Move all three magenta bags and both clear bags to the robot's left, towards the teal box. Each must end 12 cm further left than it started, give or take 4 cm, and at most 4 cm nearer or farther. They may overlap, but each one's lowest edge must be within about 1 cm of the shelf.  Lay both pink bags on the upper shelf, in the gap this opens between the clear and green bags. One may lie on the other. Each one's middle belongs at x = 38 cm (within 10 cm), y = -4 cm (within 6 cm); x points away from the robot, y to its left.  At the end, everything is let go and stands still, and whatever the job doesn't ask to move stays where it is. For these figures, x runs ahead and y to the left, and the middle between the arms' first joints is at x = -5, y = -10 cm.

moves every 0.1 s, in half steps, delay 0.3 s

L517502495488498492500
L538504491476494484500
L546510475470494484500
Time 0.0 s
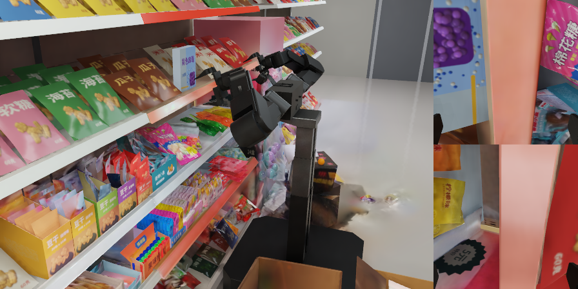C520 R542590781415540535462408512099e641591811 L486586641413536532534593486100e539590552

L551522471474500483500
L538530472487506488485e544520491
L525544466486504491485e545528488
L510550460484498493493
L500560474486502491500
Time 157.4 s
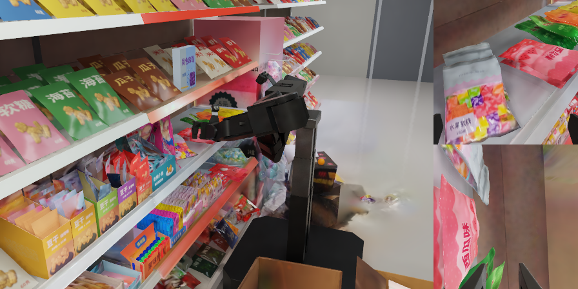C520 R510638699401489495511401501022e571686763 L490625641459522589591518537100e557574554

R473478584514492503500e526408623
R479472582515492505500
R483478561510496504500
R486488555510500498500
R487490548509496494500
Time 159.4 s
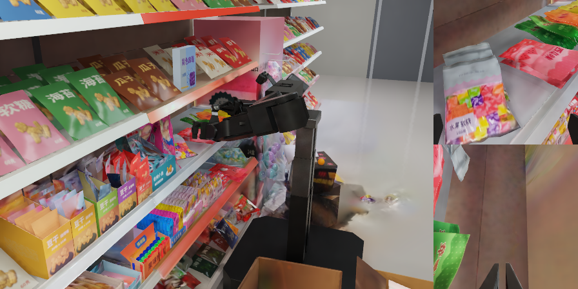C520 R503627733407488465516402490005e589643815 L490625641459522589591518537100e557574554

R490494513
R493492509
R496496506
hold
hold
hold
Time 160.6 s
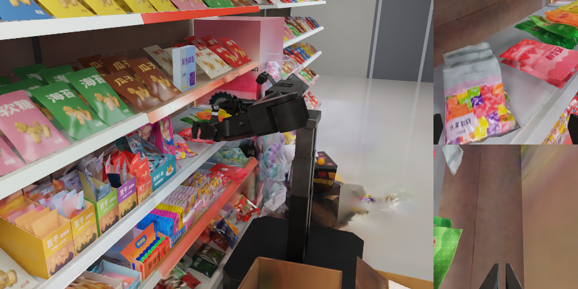C520 R502624735407485466519402490005e588640816 L490625641459522589591518537100e557574554

R501504504e465418516
R500504506e462414513
R499504507e458412508
R500502506e461418505
R499504509
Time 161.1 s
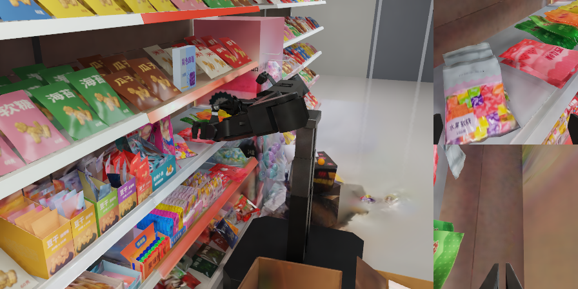C520 R502625734407487465518402489005e582626820 L490625641459522589591518537100e557574554

R501502508
R501498508
R500496504
hold
hold
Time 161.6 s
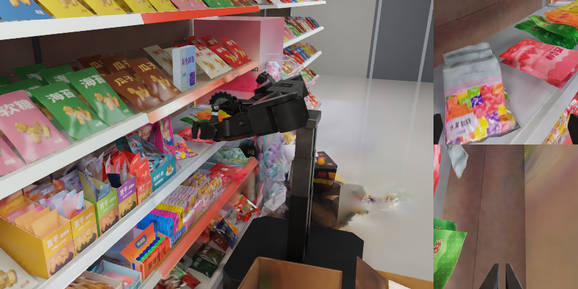C520 R502626734407487465518402489005e577617821 L490625641459522589591518537100e557574554

hold
hold
hold
hold
hold
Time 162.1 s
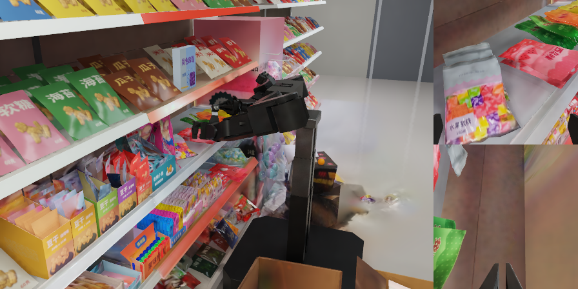C520 R502626734407487465518402489005e576614821 L490625641459522589591518537100e557574554

R485488495495500493500
R468476489492500486500
R450460473488498487500
R439460462485496484500
R456474470490494491500
R453478474491498493500
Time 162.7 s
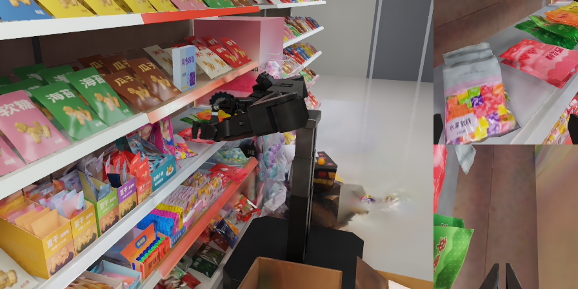C520 R498625735405496468507400493005e573611821 L490625641459522589591518537100e557574554

R441496472486500482500
R441486459487496488500
R440490464486498486500
R435500468484500481500
R438494469486500486500
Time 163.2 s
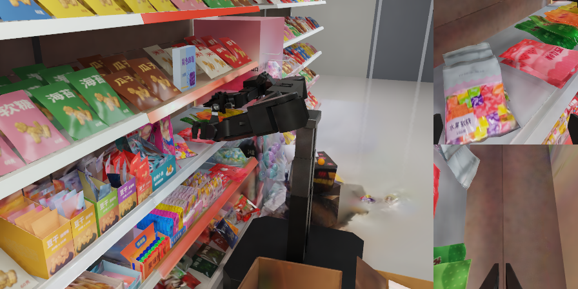C520 R485623728406507466490401505005e559608816 L490625641459522589591518537100e557574554

R440496468486500486500
R434504470484502481500
R439500473486502486500
R438498473486502486500
R433506477483502479500
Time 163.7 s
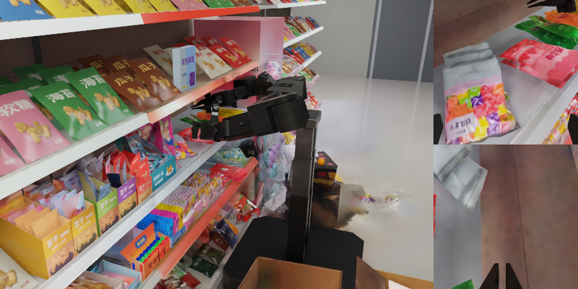C520 R471625721409520465472406519005e546607809 L490625641459522589591518537100e557574554

R438500480488502486500
R438502486486504486500
R434510490483506479500
R441506493488506486500
R441506498488504486500
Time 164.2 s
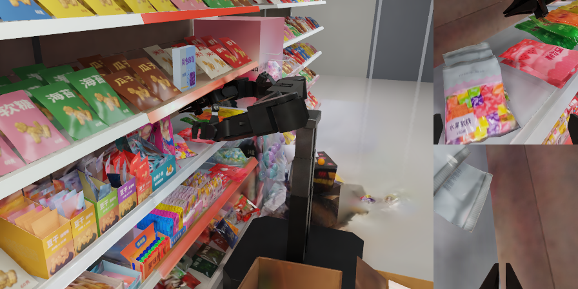C520 R456628716413532463456416531005e536608801 L490625641459522589591518537100e557574554

R437514504482504477500
R443506508488506486500
R444508510490506485500
R443520508488502477500
R449510507492504486500
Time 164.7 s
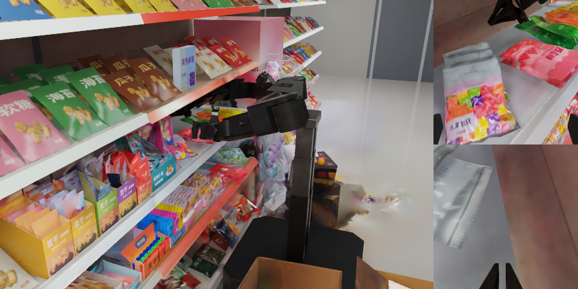C520 R443633716418543462443430543005e530608796 L490625641459522589591518537100e557574554

R452514500496504484500
R459526489495500476500
R457520485498502484500
R468518485501502487500
R479524485503500486500
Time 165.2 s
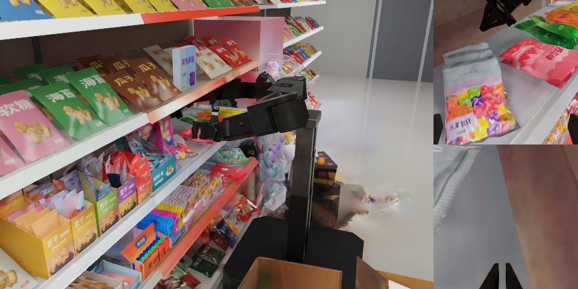C520 R433639717427555459431445548005e525607790 L490625641459522589591518537100e557574554

R481522480504498488500
R487516477502496488500
R488510486501500493500
R489508489500500496500
R493510483502498495500
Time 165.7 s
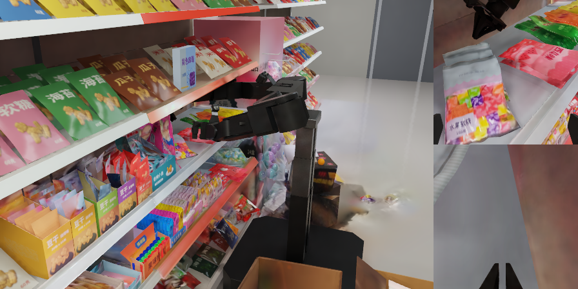C520 R427645714435565459425455548005e519605781 L490625641459522589591518537100e557574554

R494510481502498495500
R495508476502496495500
R494510481502498495500
R494506485
R499502487
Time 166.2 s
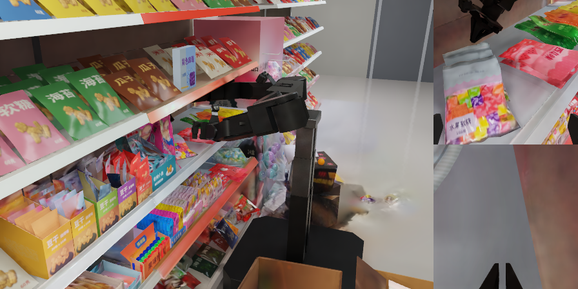C520 R425647713439569461422458547005e516604777 L490625641459522589591518537100e557574554

R502500488
R502500488
R502500488
R502500488
R503500490
R501500493
hold
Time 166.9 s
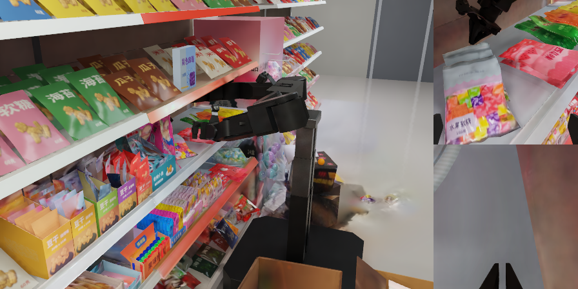C520 R424648712440570461422459547005e515604775 L490625641459522589591518537100e557574554

hold
R509512475499496498500
R515524451499494498500
R526522440500486500500
R535512441500480500500
R532512457499484498500
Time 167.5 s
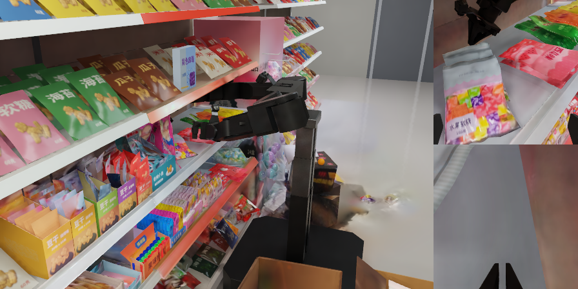C520 R424648710440570461422459546005e514604774 L490625641459522589591518537100e557574554

R526512464499486498500
R522512470499490498500
R521512472500490500500
R523510467500488500500
R523512467499488498500
